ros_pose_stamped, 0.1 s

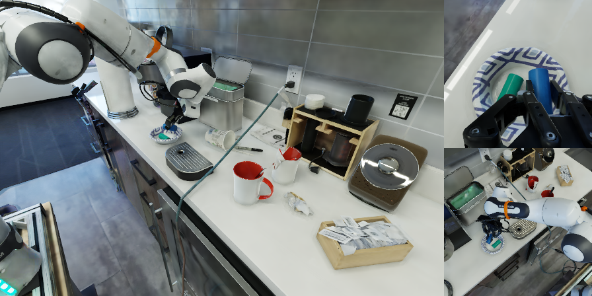R 615 259 62, -28 56 -78, 88 48 3, 28. Camera 241 -588 511, 53 66 -54, 78 -62 1
pose: {position: {x: 0.6154, y: 0.2592, z: 0.0620}, orientation: {x: -0.477, y: -0.814, z: -0.179, w: 0.278}}
gripper: {position: 0.0284}

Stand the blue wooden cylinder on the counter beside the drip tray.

pose: {position: {x: 0.6117, y: 0.2637, z: 0.0746}, orientation: {x: -0.481, y: -0.807, z: -0.173, w: 0.295}}
gripper: {position: 0.0000}
